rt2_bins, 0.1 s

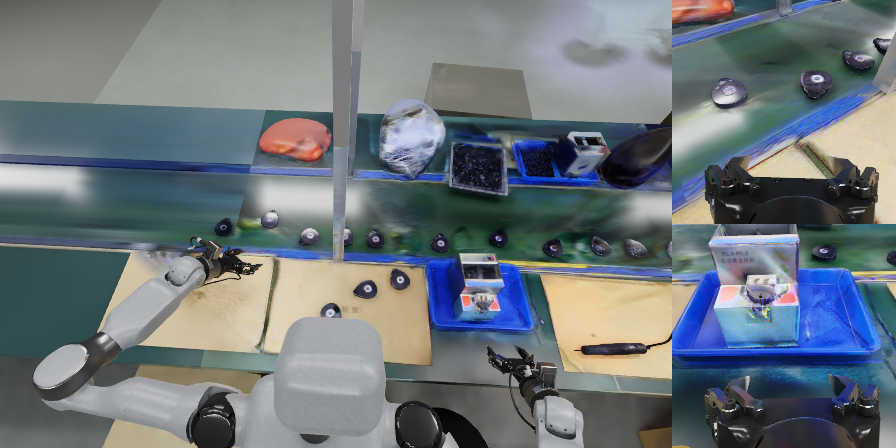R 277 -539 77, 75 7 -66, 6 -100 -4, 87. L 533 289 92, 58 -41 -70, -57 -82 1, 87. Camera -82 -49 1243, 56 4 -83, 6 -100 0

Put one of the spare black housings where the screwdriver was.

0 128 150 128 126 129 145 0 128 128 127 128 128 128 1
